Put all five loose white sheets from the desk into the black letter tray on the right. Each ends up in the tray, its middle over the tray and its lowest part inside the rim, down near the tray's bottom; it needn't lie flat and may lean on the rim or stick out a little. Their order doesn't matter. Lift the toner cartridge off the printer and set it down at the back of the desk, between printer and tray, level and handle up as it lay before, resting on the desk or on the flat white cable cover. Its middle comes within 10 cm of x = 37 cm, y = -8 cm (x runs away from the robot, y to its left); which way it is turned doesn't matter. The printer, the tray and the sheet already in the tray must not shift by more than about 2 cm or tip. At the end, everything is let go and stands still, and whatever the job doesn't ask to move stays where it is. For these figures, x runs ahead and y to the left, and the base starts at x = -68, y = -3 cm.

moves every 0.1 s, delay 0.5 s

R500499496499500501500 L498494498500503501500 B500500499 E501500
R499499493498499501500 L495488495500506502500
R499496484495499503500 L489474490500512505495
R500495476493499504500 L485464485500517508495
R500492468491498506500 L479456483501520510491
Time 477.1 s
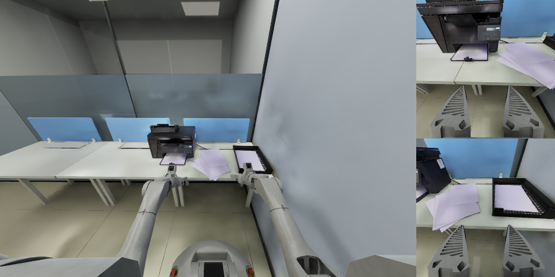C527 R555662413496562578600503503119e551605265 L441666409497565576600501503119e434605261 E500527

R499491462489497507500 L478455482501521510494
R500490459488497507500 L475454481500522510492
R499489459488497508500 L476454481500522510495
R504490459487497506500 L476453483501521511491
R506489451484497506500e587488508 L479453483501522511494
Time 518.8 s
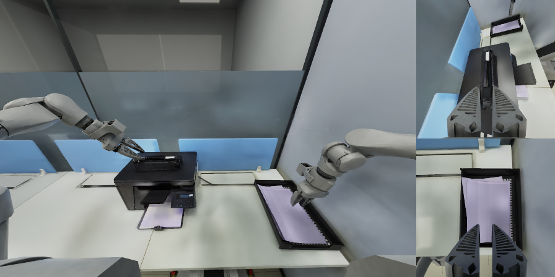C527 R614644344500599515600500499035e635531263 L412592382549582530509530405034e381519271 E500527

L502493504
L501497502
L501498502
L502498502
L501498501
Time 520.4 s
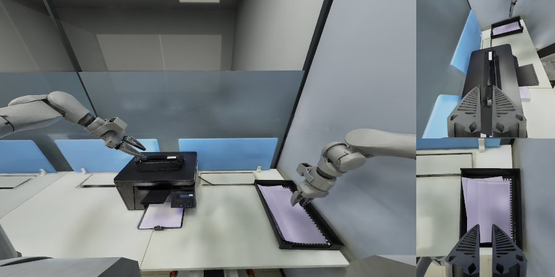C527 R614644344500599515600500499035e635531263 L415591384550581529508529405034e382517274 E500527

L511500500
L509500500
L507501501499500501500e501494503
L506501500e502493504
L506491504
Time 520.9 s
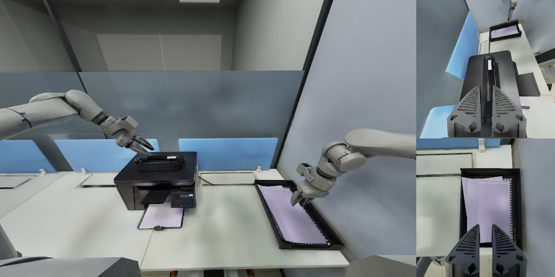C527 R614644344500599515600500499035e635531263 L425590385551582525506525403034e383517276 E500527

L506494503
L506499500499500500500
L506500500
L505500499
L503501499
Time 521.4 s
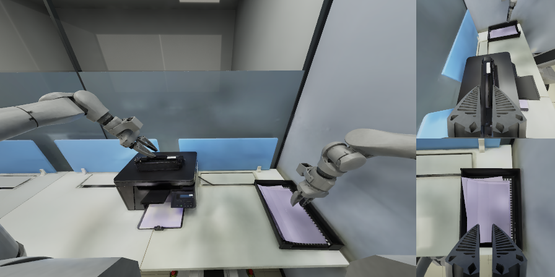C527 R614644344500599515600500499035e635531263 L429591384550583523506524403034e383516278 E500527

L501501499
hold
hold
L502504499
L504507500
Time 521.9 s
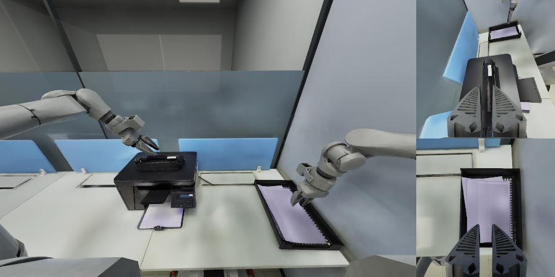C527 R614644344500599515600500499035e635531263 L431590385551583523506524403034e383515278 E500527

L505514501
L506520501
L504519500
L503515499
L501511499
L500508499
L500505499500500500466
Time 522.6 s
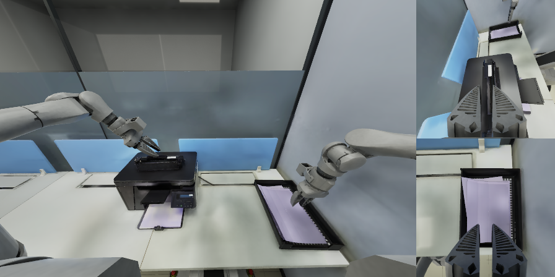C527 R614644344500599515600500499035e635531263 L432593386550583524506524403034e383516279 E500527

L500503499500500500466
L500502500500500500484
L500501499500500500485
L500501499500500500485
hold
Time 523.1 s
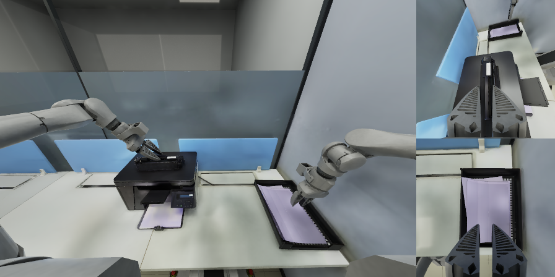C527 R614644344500599515600500499035e635531263 L433599386551583523506523403017e384517280 E500527

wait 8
L500498499
L500494499
L500485500
L500477501
L500477503
L501483502
L501490502500500500491
L501493502500500500491
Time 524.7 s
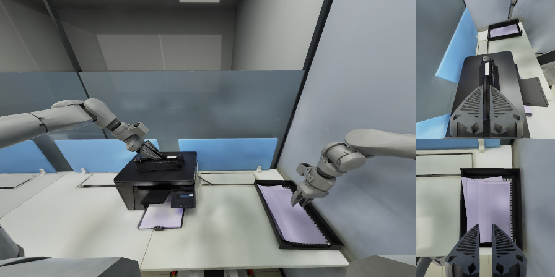C527 R614644344500599515600500499035e635531263 L433598385551583523506523403016e384517279 E500527

L500496502501500500491
L499496502
L499496502
L500496502
L500497502
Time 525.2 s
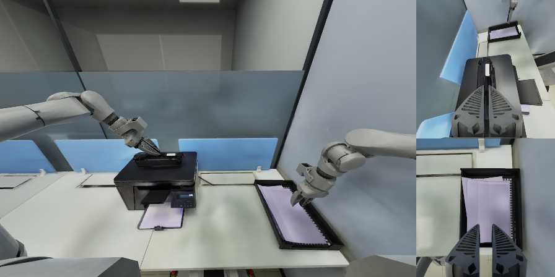C527 R614644344500599515600500499035e635531263 L434592385551583522506522403010e384515279 E500527

L500498501
hold
hold
hold
hold
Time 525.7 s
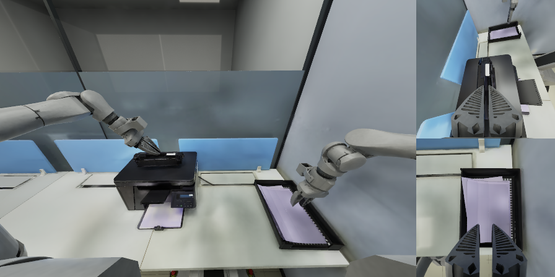C527 R614644344500599515600500499035e635531263 L433592385551583522506522403010e384515279 E500527

L508498503500499500491
L516497506500498500491
L526495509500497500491
L533493510499496500491
L536493510499496499491
L537493510500496499491
L537494510500495500491
L537494510499495500491
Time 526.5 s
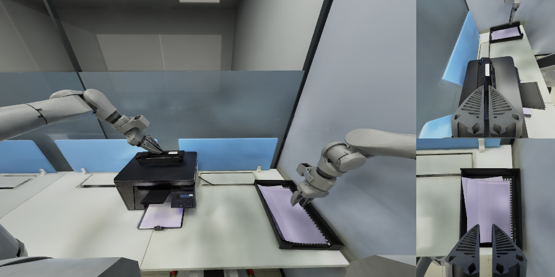C527 R614644344500599515600500499035e635531263 L437591387550583524508523403010e384515280 E500527

L526496506
L526497506500498500491
L532498507500496500491
L539498507499496500491
L526500504
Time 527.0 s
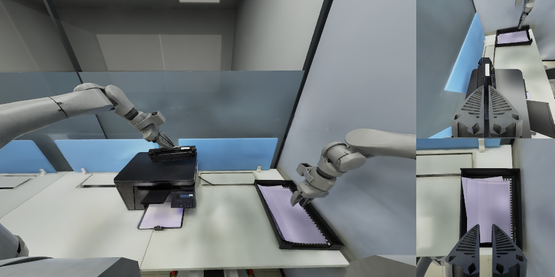C527 R614644344500599515600500499035e635531263 L454587393548583528516523404010e386514286 E500527

L527500503500497500491
L532501505500495500491
L539503503499496500491
L527505501
L527505501499497500491
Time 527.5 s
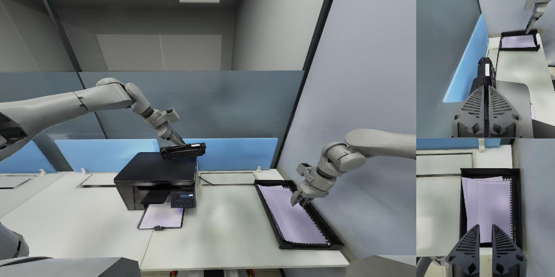C527 R614644344500599515600500499035e635531263 L468586397546583531522523405010e391513293 E500527

L532505504499495500491
L539506503499496500491
L527506500
L525506501499497500491
L530505504499495500491
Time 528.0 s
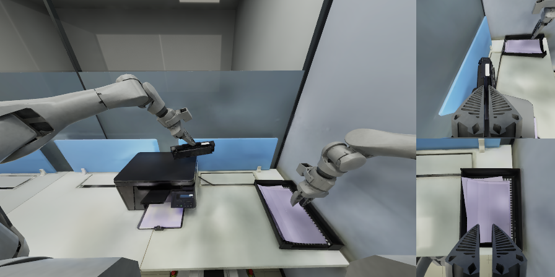C527 R614644344500599515600500499035e635531263 L482585400544583534528524407010e396513301 E500527

L538507504499495501491
L527507501499497501491e521498515
L527507501498497500491e522497514
L530501506500496500491
L538501507500496500491
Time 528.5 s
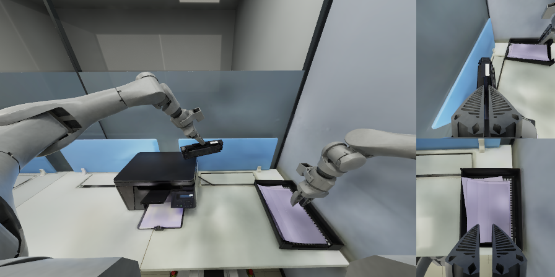C527 R614644344500599515600500499035e635531263 L498585403542582538535524410010e406515310 E500527

L527507500
L526511500499497500491
L529513504499495500491e530501512
L535517502498495500491e534498512
L531515506499497500491
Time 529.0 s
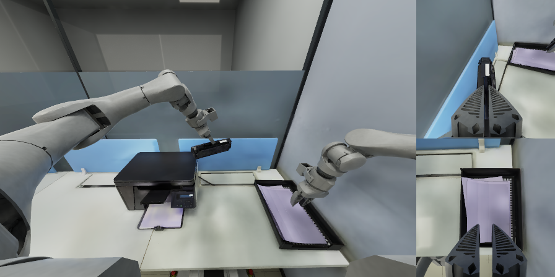C527 R614644344500599515600500499035e635531263 L511586405539582541541524412010e417516317 E500527

L530519509499498499491
L526524504497499499491
L520528505497499499491e521499504
L517533505497500499491e518499503
L516530508498500498491
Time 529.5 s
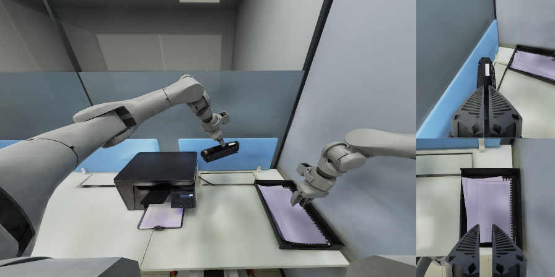C527 R614644344500599515600500499035e635531263 L525592407536583542547522415010e430518323 E500527

L511516506
L510523503498500499491
L511532504497500498491
L513539504496500498491
L510527502e516505501
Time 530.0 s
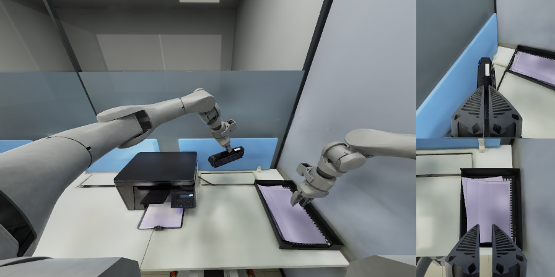C527 R614644344500599515600500499035e635531263 L537605411538584539549518415010e442520326 E500527

L509526501498500499491
L511529504498500498491
L511536504497500498491
L507526500
L505526499
